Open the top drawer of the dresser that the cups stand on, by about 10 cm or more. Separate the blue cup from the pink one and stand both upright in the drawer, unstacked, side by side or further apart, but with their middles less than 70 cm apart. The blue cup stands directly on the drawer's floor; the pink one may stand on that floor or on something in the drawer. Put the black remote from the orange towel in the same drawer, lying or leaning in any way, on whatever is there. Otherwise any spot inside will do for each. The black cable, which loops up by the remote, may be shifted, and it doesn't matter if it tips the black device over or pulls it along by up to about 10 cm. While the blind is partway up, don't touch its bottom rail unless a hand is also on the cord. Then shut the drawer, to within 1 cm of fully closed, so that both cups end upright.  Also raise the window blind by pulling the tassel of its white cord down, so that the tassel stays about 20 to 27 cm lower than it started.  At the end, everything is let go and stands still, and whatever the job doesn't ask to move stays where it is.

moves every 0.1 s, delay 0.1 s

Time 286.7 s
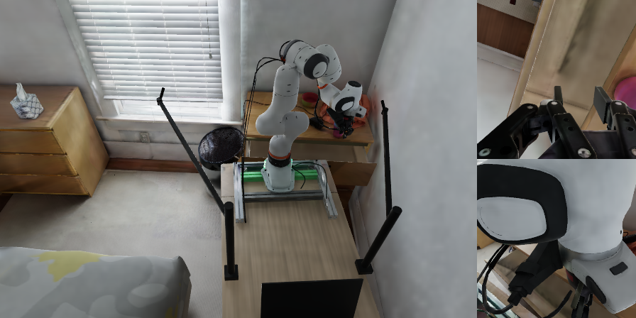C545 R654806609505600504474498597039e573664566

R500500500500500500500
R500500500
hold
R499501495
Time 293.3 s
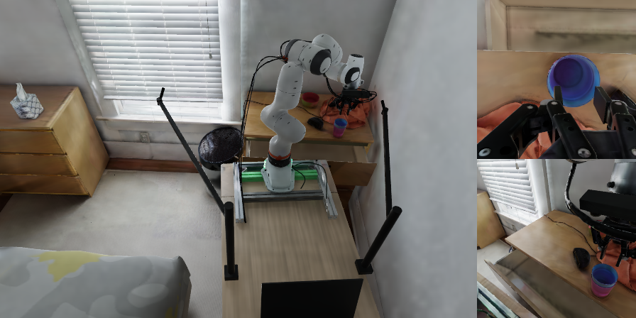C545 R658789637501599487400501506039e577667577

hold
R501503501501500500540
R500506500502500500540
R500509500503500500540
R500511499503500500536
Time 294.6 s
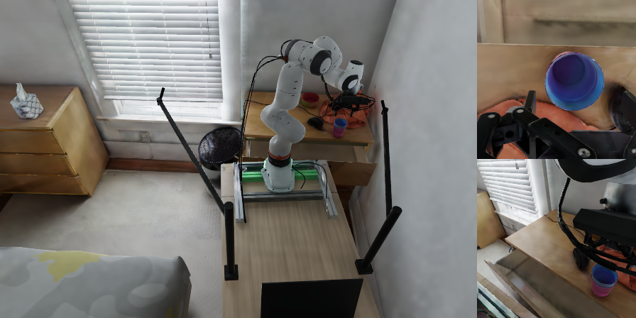C545 R658796637501600497400501506088e578667576

R500512500503500500500
R501512500504500500500
R501512500503500500500
R502513500503500501500
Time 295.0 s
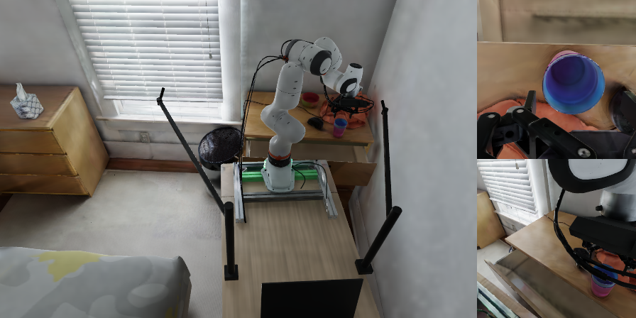C545 R657798637502600501400502506088e578667576

R502514500
R502514501502499501500
R503515502
R503516503502500500500
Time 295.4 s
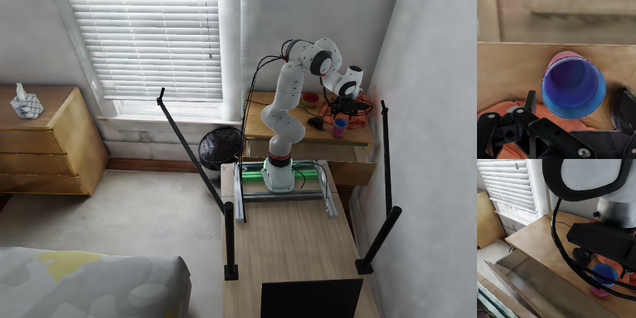C545 R657800636502600503400501506088e578667576

R503516503
R502517503
R502517502
R503517503
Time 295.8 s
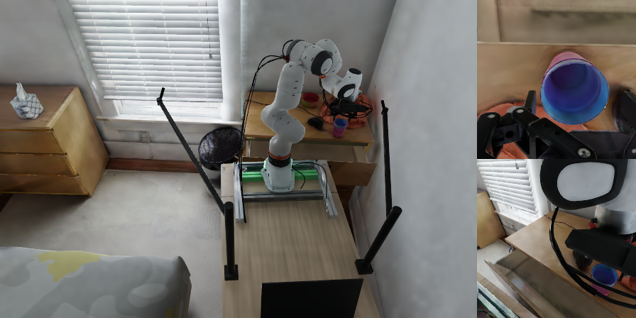C545 R657803636502600505400502507088e580667577

R503517503
R503517504
R503516504
R502513504
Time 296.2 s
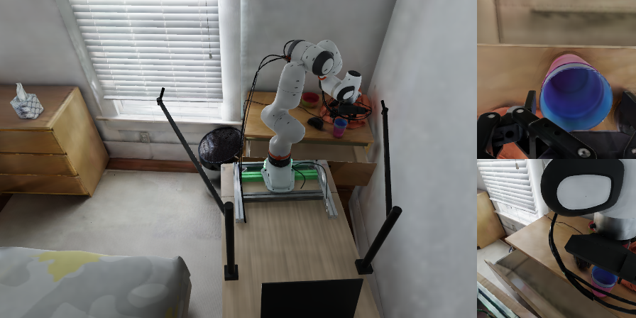C545 R657806636502600505400502507088e581668578

R502510504
R502508504
R502507504
R502506504
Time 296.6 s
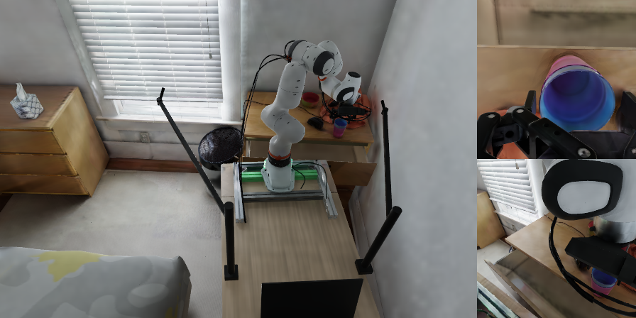C545 R657807636502600505400502507088e582669579

R502506504
R503504504
R503502504
R503500503
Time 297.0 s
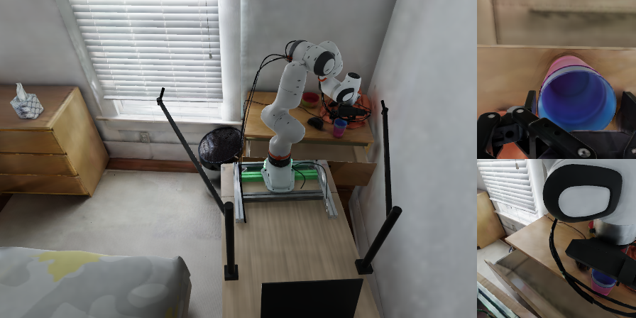C545 R657809636502600504400501507088e583669579

R502499501
R501499500
hold
hold
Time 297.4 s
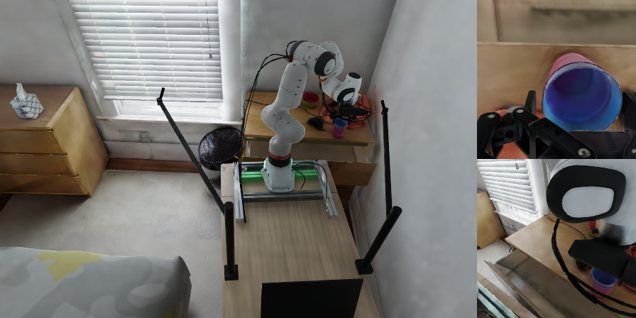C545 R658809637502600505400502507088e584670580

hold
hold
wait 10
R500499500500500500460
R500499500500500500460
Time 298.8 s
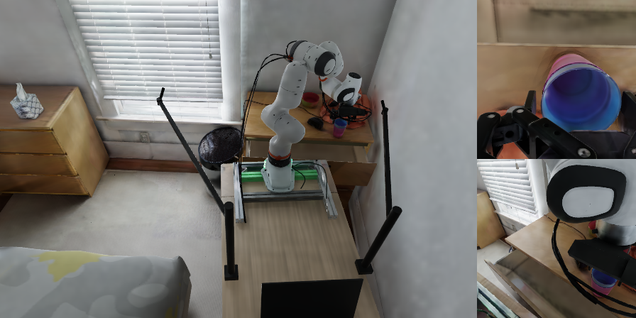C545 R658809637501600504400501507085e584670580

R500499500500500500460
R500499500500500500460
R500499500500500500460
R500499500500500500460
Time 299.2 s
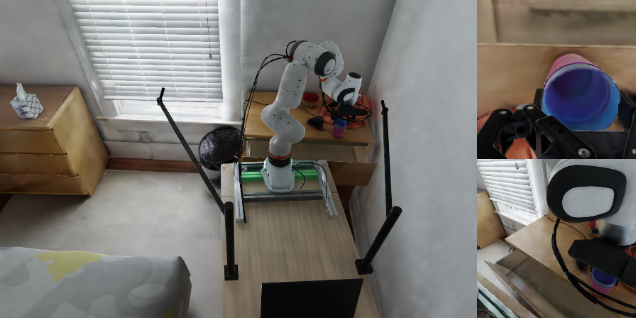C545 R658809637501600504400501507075e583670580

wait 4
R500493500
R499486500
R499477500
R499469499
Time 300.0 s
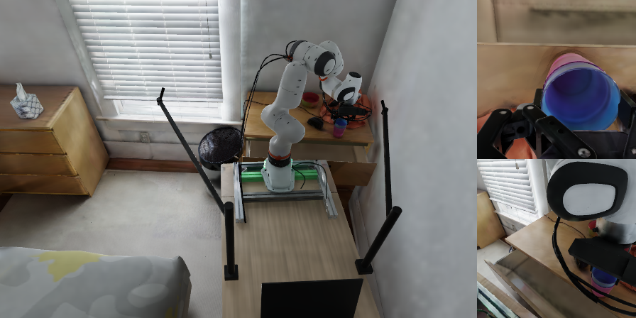C545 R658808637501600504400501506075e583669579

R499459498
R499451497
R500453496
R500458496
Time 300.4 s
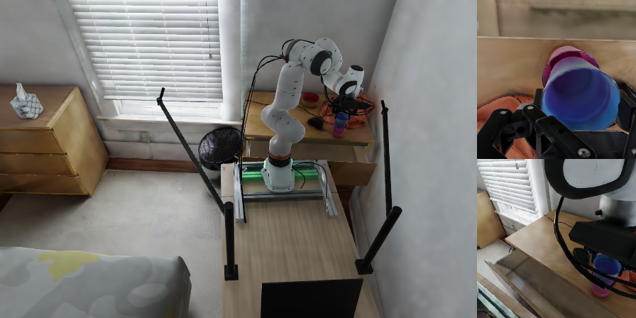C545 R657795638500600505400500506075e577666575

R501473495
R501487495
R502497496
R502502496
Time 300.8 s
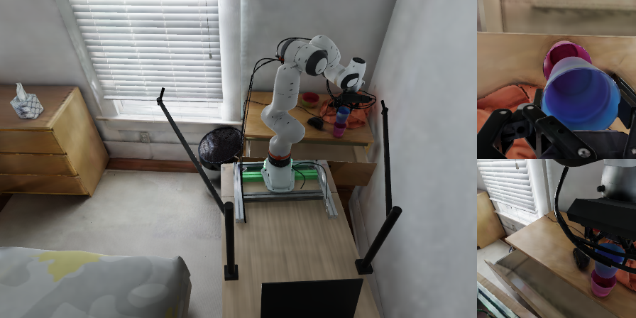C545 R657787637501600506400500506075e572664572

R503503496
R503503496
R503503496
R503503497
R502503498
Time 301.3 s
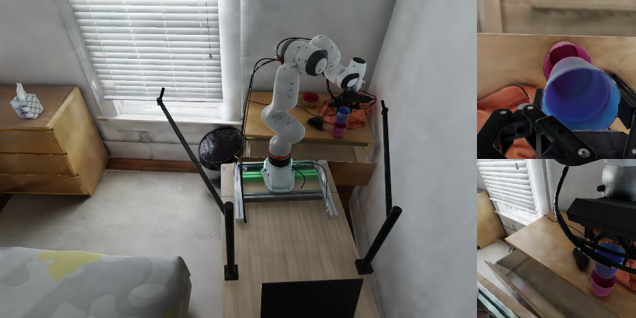C545 R657787637501600505400500506075e572664571

R502503498
R501503500
R501502501
hold
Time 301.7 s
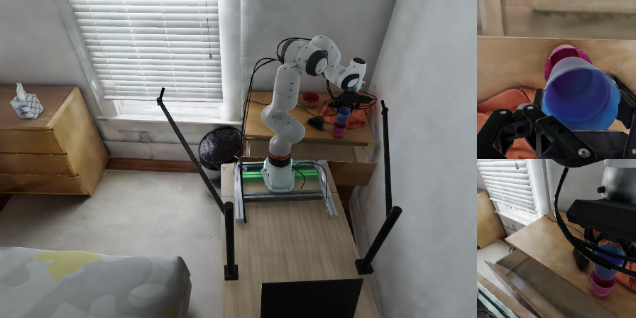C545 R657788636501600504400501506075e573665572

hold
R501500502
R501500502
R501500502
R501500502
hold
